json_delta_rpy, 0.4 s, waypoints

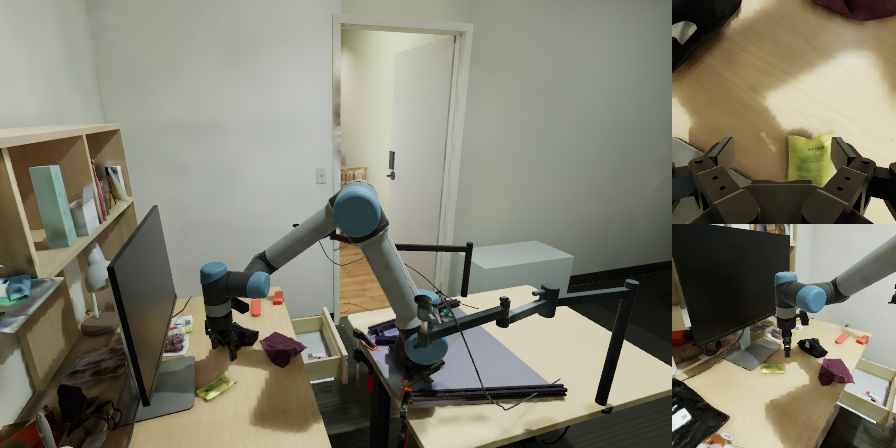R 609 -121 82, -2 -5 -100, -58 81 -3, 85. Camera 556 931 813, -27 -91 -30, -96 29 0

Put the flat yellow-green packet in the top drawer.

{"arm": {"position": {"x": 32.3, "y": 70.9, "z": 0.7}, "rotation": {"roll": 3.4, "pitch": -1.4, "yaw": 3.6}}}
